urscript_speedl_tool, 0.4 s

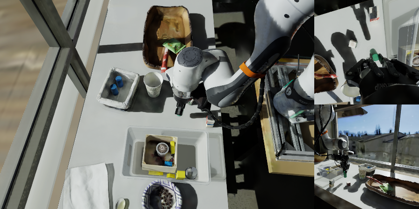R 100 809 398, 2 100 3, -29 3 -96, 29. Camera 904, 0 89 46, 100 0 0

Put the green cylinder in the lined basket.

speedl(in_tool([-0.110, 0.004, -0.032, -0.01, -0.04, 0.00]), a=5)
rq_move(254)
